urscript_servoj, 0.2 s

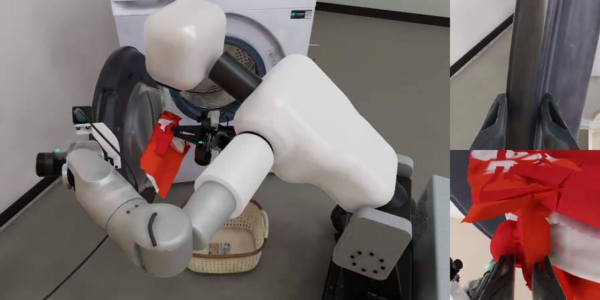R joints -61 -2 58 -30 89 -25 -39, 234 57 553, 90 39 20, 19 7 -98, 9. L joints 13 94 70 -14 -89 -33 19, 305 226 613, 62 -72 -32, -77 -63 -9, 18. Camera -149 579 1028, 32 -69 -65, -91 -42 0
servoj([-1.0650, -0.0305, 1.0199, -0.5158, 1.5525, -0.4372, -0.6816]) # right
rq_move(197) # right
servoj([0.2240, 1.6489, 1.2154, -0.2515, -1.5525, -0.5706, 0.3300]) # left
rq_move(142) # left

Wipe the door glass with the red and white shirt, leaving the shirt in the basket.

servoj([-1.0742, -0.0222, 1.0105, -0.5036, 1.5574, -0.4334, -0.6773]) # right
rq_move(255) # right
rq_move(175) # left
